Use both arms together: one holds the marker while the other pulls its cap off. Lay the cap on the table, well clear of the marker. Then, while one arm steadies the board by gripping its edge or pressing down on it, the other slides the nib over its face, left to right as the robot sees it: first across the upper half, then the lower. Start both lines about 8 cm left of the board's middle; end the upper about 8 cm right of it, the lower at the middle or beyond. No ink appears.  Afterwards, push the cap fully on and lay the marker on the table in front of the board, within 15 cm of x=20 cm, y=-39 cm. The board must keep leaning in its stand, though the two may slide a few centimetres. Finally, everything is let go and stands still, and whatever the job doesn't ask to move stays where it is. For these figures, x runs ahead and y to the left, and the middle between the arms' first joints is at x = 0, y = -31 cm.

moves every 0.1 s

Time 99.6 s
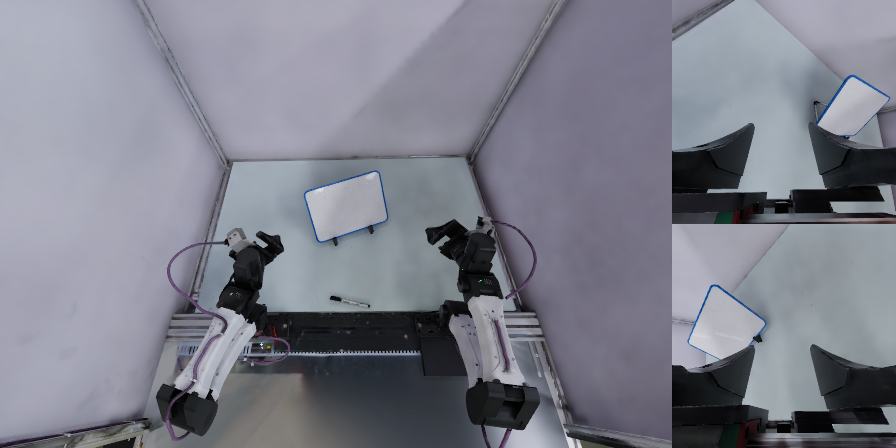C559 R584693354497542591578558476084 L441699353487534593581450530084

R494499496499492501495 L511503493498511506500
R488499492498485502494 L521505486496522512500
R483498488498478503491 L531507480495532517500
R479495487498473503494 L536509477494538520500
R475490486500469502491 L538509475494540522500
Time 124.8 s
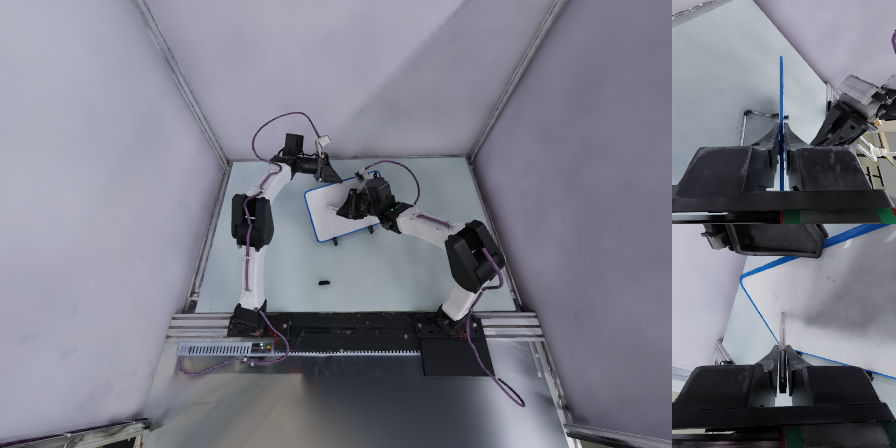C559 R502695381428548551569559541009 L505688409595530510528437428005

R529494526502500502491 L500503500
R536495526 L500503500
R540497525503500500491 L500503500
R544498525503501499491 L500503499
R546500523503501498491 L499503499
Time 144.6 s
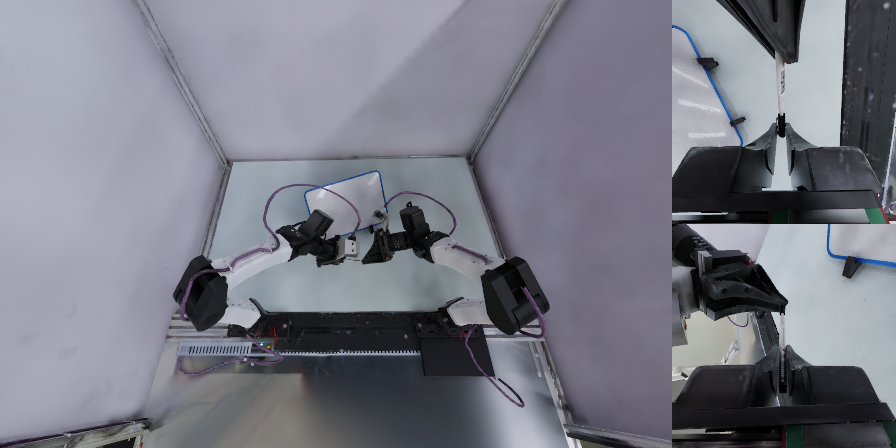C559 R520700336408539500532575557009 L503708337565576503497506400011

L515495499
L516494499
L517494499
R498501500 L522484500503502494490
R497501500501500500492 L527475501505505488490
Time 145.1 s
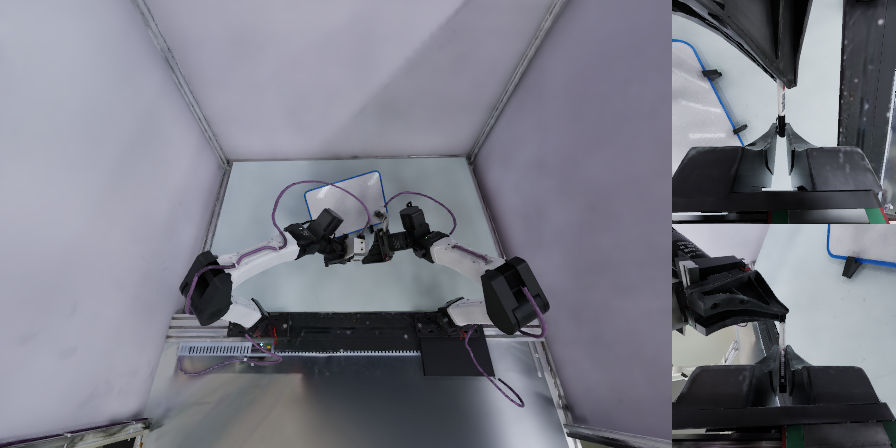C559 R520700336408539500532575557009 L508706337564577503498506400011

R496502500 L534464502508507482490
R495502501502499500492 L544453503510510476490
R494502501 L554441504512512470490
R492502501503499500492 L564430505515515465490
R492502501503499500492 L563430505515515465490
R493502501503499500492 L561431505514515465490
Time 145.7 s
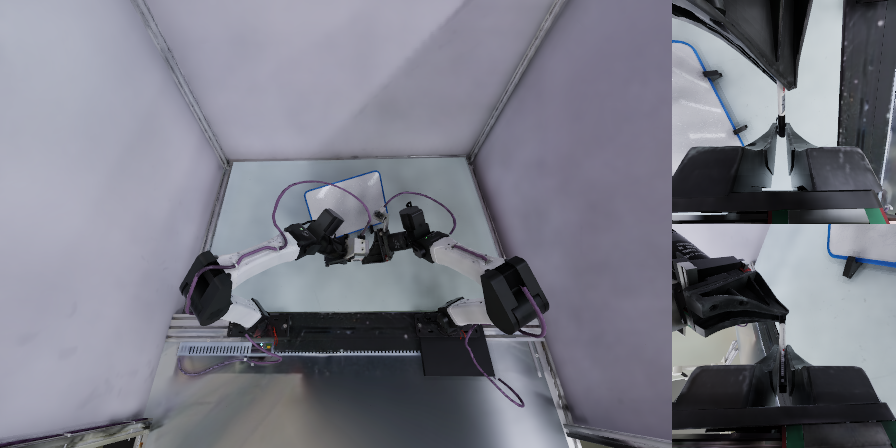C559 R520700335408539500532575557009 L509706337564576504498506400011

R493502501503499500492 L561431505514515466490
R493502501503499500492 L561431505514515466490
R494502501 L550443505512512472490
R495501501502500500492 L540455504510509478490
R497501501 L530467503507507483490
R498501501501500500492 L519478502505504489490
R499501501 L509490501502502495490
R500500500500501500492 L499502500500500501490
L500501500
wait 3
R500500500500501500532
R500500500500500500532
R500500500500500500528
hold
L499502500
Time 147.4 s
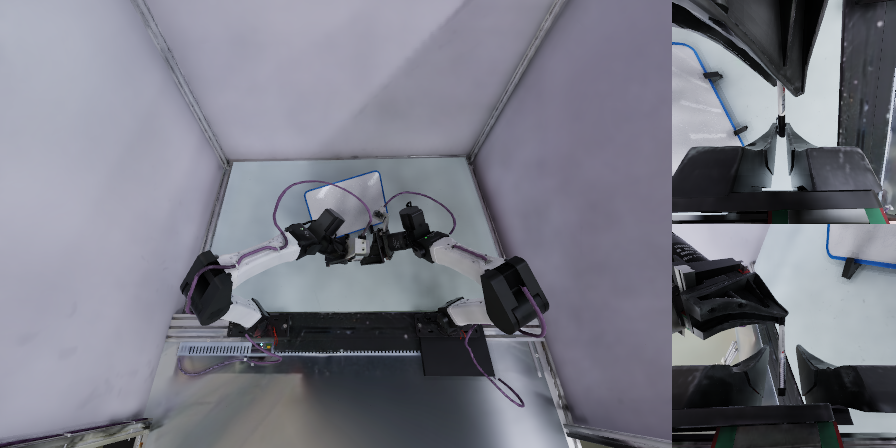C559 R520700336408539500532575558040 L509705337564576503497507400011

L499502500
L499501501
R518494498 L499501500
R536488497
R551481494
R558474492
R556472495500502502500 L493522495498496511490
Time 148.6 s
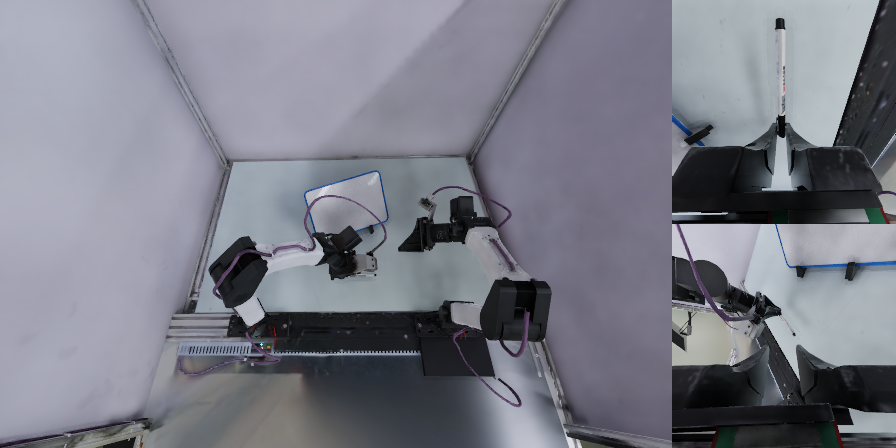C559 R551691343412543519547573549040 L505727331536593499503498400011

R503488492499499505500 L491522500501494509490
R500488493500498505500 L494515502501496504490
R499488495501498505500 L496512500501498502490
R499488497501499505500 L496511498
R499488497501499505500 L494510496500499502524
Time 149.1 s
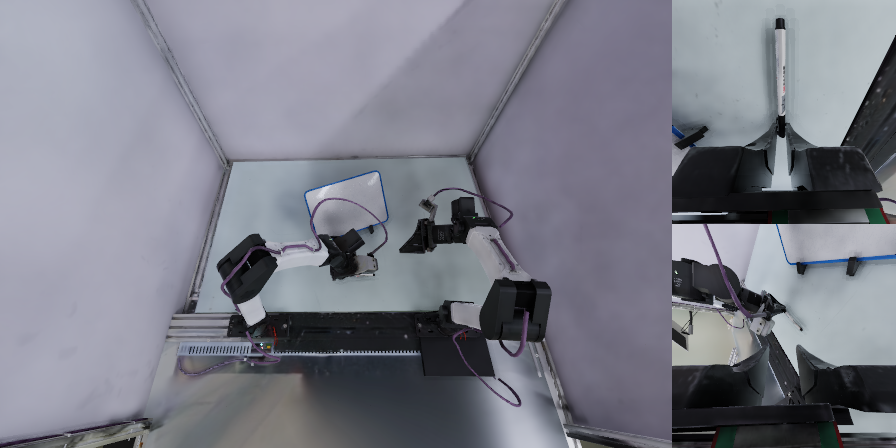C559 R551691342412543518546574549040 L505731332533594503506500400012

R499488497501499505500 L492509495499499502524
R499489498501499504500 L492508494499499503522
R500492498501499503500 L491507494498499503500
R500495498 L492507494499499503500
L492506495499499503500
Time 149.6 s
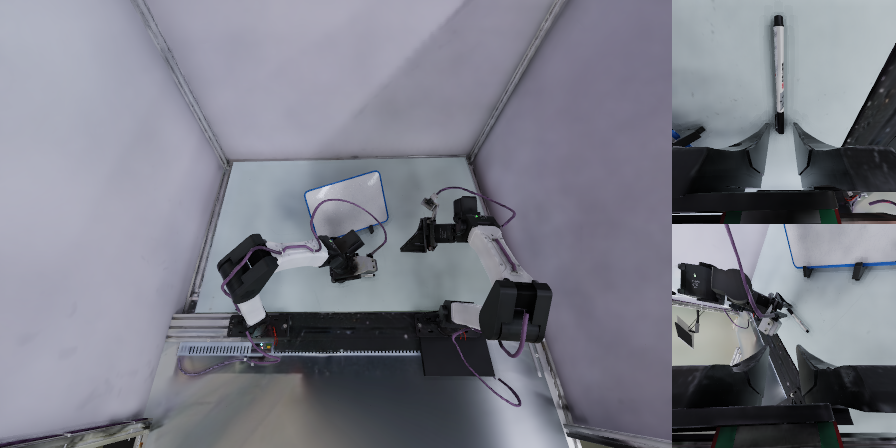C559 R551688341410539518542576550040 L504732332532595502507500400034

L494504496
L493480498
L489457499
L478442498
L473430501
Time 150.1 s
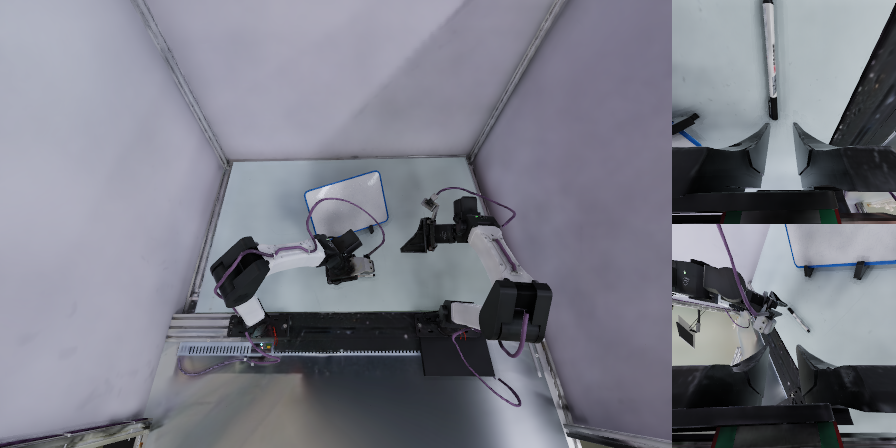C559 R551688341410539518542576550040 L500725329529596502508499400034

L470436502501501497516
L466450500500501500516
L475470497498502501512
L485483495497503501500
L494488497498503500500
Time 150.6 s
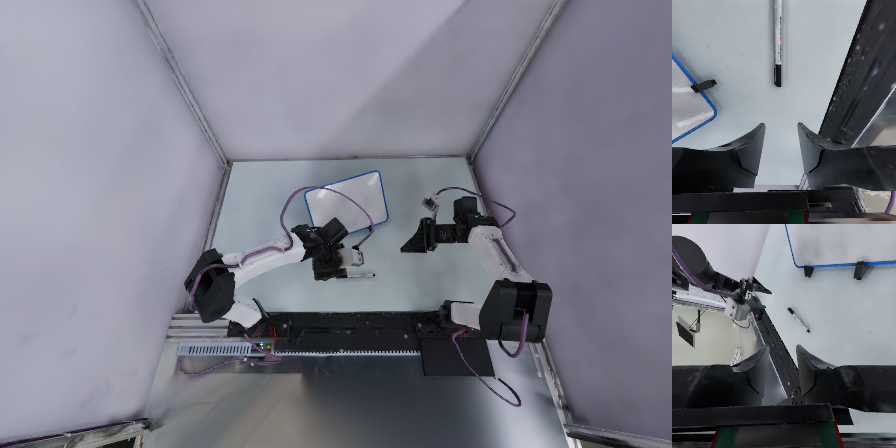C559 R551688341410539518542576550040 L491713330529596503509501400049

L499488500499503498500
L501488501500502497500
L502488502500502497500
L503488503500501497500
L502490502
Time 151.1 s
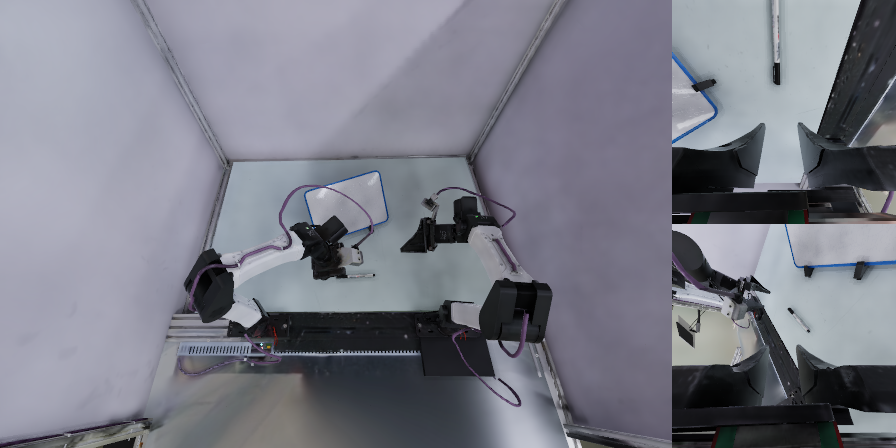C559 R551688341410539518542576550040 L491711330529596502508499400049

L501494500
hold
hold
L500502500
L500502500
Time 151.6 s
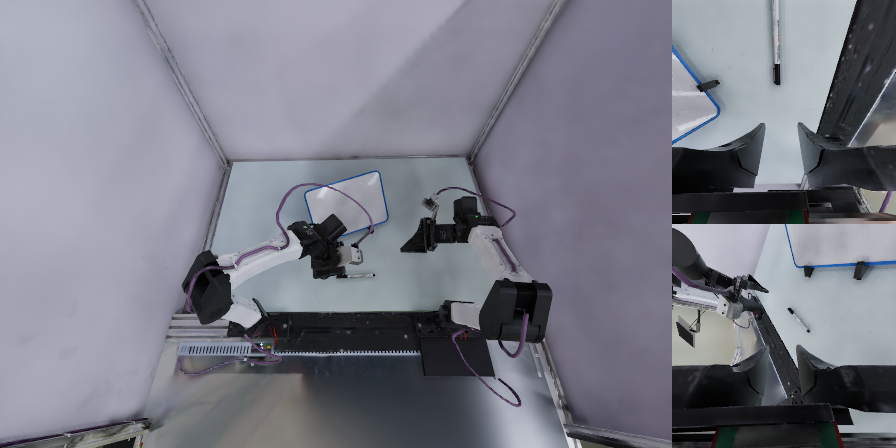C559 R551688341410539518542576550040 L491709330531595502507499400049

L500502500
L500502500
hold
hold
hold
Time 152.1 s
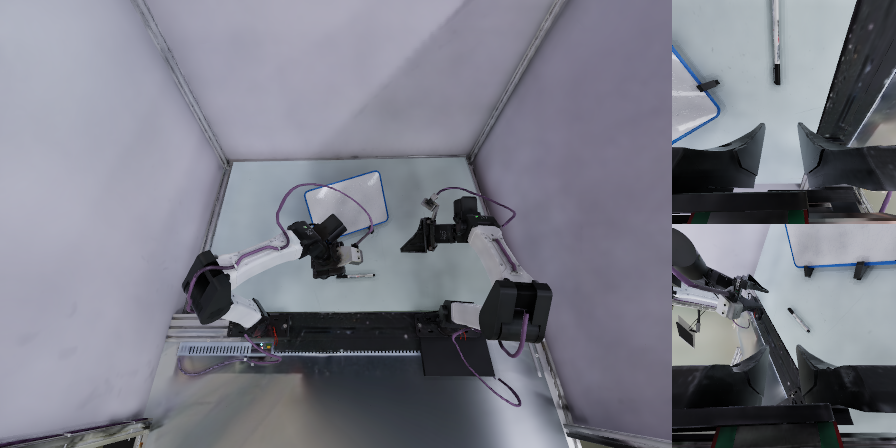C559 R551688341410539518542576550040 L491709330531595502507499400049

hold
hold
hold
hold
hold
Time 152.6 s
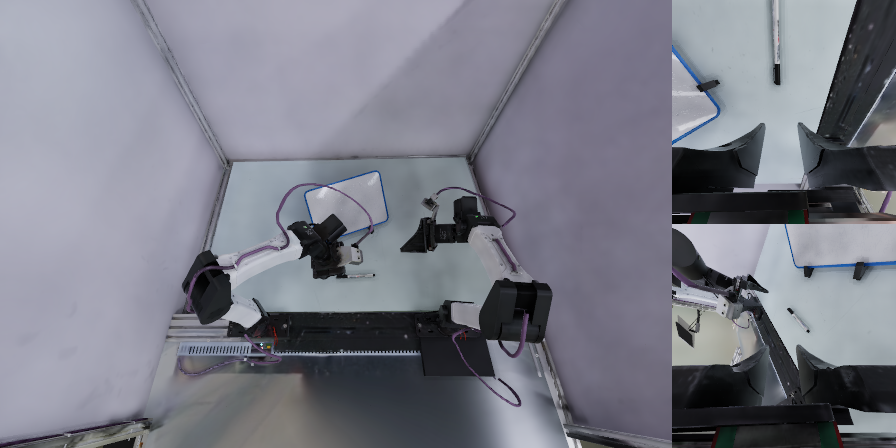C559 R551688341410539518542576550040 L491709330531595502507499400049

hold
hold
hold
hold
hold
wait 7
done
